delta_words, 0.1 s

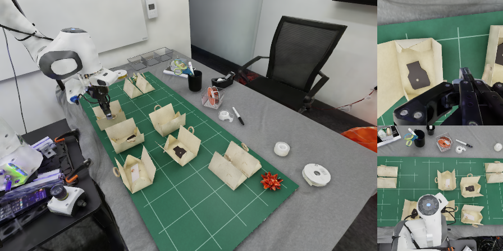R -367 511 635, -1 100 -1, -48 1 88, 0. Camera 627, -4 68 74, 100 5 0

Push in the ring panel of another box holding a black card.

R left 4 down 23 away 14 tipright 1
